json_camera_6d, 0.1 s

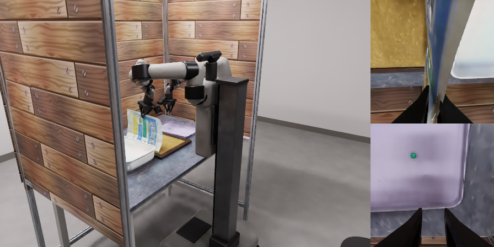R -119 -94 2047, 0 94 35, -81 -20 56, 25. L -254 -46 1680, -33 84 42, -56 18 -81, 9. Base. Camera 739, 0 -94 -34
{"right": {"position": [-0.119, -0.094, 2.047], "rotation": [-0.593, 0.280, -0.755, -0.805, -0.204, 0.557], "gripper": 0.025}, "left": {"position": [-0.254, -0.046, 1.680], "rotation": [0.756, 0.505, -0.416, -0.564, 0.180, -0.806], "gripper": 0.009}, "base": [0.000, 0.000, 0.000]}

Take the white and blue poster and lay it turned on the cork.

{"right": {"position": [-0.119, -0.094, 2.047], "rotation": [-0.594, 0.280, -0.754, -0.805, -0.205, 0.558], "gripper": 0.026}, "left": {"position": [-0.239, -0.042, 1.705], "rotation": [0.739, 0.518, -0.431, -0.555, 0.105, -0.825], "gripper": 0.000}, "base": [0.000, 0.000, -0.001]}
